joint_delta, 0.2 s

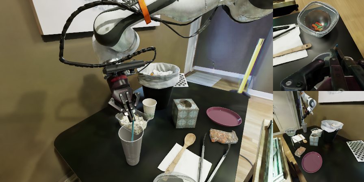R joints 12 45 18 -75 15 87 40, 485 355 252, -65 18 -74, 27 96 0, 6. Camera 209 603 553, 63 -63 -46, -72 -69 -3

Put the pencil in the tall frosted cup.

R507540495508487531485494
